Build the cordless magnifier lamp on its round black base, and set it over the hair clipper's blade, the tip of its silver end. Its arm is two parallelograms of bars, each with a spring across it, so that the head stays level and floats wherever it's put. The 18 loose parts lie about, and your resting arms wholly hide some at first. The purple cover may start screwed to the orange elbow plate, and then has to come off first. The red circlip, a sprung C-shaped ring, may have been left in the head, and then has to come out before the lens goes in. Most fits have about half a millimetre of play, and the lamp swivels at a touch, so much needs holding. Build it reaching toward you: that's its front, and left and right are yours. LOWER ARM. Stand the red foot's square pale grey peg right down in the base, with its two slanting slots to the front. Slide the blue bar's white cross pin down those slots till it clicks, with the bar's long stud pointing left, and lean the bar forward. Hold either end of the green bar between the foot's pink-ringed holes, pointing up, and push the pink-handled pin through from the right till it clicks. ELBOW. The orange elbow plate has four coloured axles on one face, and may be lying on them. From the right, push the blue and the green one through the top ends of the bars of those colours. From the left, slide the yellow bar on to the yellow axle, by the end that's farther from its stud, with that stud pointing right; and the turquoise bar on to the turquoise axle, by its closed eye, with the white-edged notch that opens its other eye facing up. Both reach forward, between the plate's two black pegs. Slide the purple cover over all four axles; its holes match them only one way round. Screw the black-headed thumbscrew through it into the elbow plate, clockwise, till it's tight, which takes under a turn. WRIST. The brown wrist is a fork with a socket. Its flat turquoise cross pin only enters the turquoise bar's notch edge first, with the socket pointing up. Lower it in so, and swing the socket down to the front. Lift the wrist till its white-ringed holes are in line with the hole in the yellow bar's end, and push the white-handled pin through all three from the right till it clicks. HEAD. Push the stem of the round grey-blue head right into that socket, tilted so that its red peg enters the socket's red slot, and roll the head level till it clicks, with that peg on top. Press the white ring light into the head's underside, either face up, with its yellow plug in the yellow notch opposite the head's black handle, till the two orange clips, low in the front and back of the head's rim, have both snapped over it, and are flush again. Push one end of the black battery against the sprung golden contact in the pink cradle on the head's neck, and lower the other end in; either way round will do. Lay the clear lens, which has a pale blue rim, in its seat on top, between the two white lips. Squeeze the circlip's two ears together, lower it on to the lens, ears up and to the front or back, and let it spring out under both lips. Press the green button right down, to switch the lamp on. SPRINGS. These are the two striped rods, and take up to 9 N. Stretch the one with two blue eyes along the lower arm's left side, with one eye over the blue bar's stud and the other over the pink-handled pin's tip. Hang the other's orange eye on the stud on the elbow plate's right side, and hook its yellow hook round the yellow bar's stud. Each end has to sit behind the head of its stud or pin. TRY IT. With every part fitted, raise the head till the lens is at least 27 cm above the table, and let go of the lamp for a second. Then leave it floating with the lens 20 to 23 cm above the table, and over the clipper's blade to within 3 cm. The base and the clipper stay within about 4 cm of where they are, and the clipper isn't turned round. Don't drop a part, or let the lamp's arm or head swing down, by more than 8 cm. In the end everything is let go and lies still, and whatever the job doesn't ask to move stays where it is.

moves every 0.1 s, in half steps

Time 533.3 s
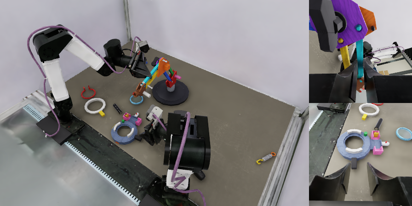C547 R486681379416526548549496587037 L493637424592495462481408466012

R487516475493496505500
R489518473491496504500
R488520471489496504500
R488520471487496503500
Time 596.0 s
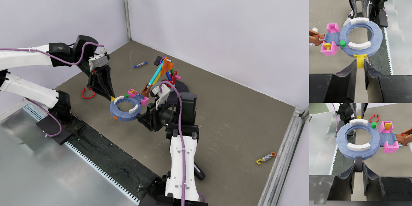C547 R486647371419523555559518579016 L456637391575534443442490419016

R499482504508498500490 L500496502
R499484504508498500490
R499484504508498500490
R499484504508498500490
R499484504508498500490
R499484504508498500490
R499484504508498500490
R499486504506498499490
R499486504506498499490
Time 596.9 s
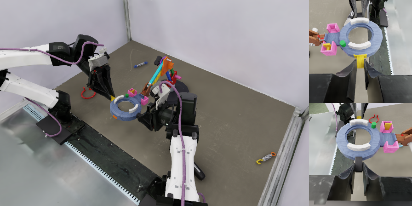C547 R486646371419522555559518579016 L456636392575534443442491419016

R497486504506498499490
R498488502
R498492502
R498492502 L500504498
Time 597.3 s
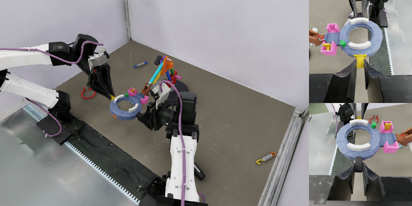C547 R486646371419522555559517579016 L456636392575533443442491419016

R498492502 L500504498
R498492502 L500504498
R498494502 L500504498
R498494502 L500504498
R498494502 L500504498
R498494502 L500504498
R498494502 L500504498
R498494502 L500504498
R498494502 L500504498
R498494502 L500504498
R498494502 L500504498
R498494502 L500504498498500502516
R498494502 L500504498498498502516
R498494502 L500504498498500502515
L496514499498496508500
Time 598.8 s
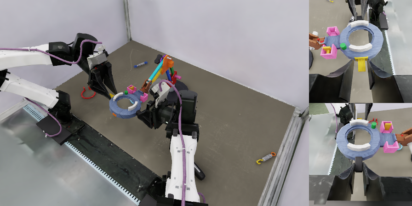C547 R486644372419520555558514580016 L457634392575530442440494420030

R501508496 L492520500498496512500
R501510496 L492520500498496512500
R501510496 L491520502498496512500
R501510496 L491520502498494512500
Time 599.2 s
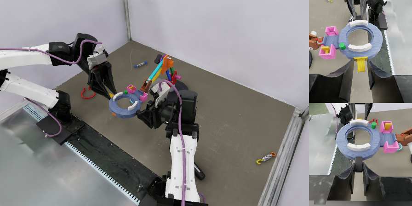C547 R486643372419520555558514580016 L457634391575530441440493420030

R501510496 L493518503498496510500
R501510496 L495516503500496508500
R501510496 L497514504501498506500
R500508498 L498510502
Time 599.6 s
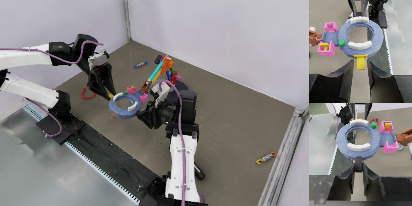C547 R486644372419520555558515580016 L456636391575533442442490419030

R500506498 L500506502
R500506498
R502504500
R502504500
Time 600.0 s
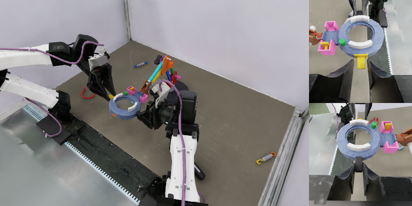C547 R486644372419521555558515580016 L456636392574534442442490419030

R500504500
hold
hold
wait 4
L482492517
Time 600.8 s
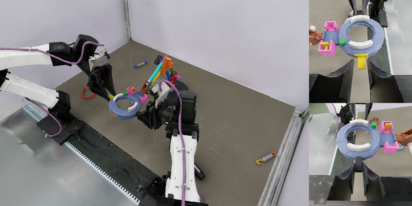C547 R486644372419521554558515580016 L456637392574534442442490419030

L465486534502500502500
L445496548505502505500
L434500552507510504500
L441506537510514502500
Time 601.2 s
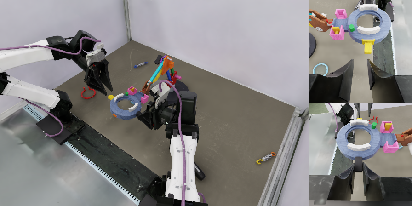C547 R486645372419521555559516579016 L450638404576540449448492415031

L438524524505524505508
L436530516505528503508
L440526516506530501506
L447534522510530500500
